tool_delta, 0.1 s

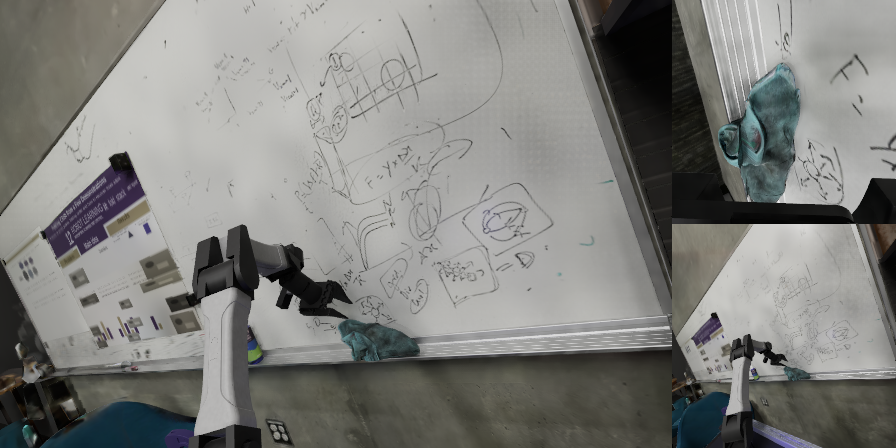R -93 301 948, 33 79 52, 55 -61 58, 41. Camera 472, -3 8 100, 92 38 0

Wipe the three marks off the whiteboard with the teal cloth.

R502483521505497490501
